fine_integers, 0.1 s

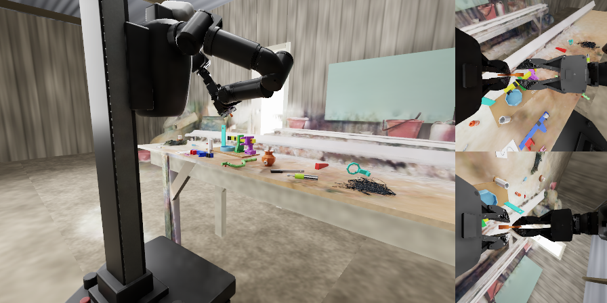R 455 -16 240, 86 47 -17, 48 -69 54, 28. L 478 9 246, 29 -47 -83, -49 68 -55, 5. Camera -577 -840 258, 76 62 -18, 63 -77 0
45532,-1555,24011,20240,12179,19913,2801,47848,890,24615,-8669,27474,-8387,547

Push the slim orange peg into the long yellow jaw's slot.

45484,-2163,22971,19211,12451,21442,2834,47829,888,24605,-8671,27474,-8396,0
